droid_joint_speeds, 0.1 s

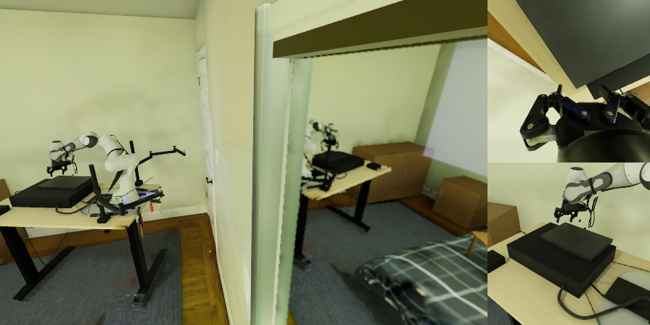R joints 144 56 29 -68 -25 133 25, 793 -238 102, 27 -1 -96, 50 85 13, 84. Camera -1005 1660 999, 3 -93 -37, -100 -3 0

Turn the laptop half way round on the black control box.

[0.00, 0.03, -0.01, -0.01, 0.00, 0.06, 0.01, 0.00]
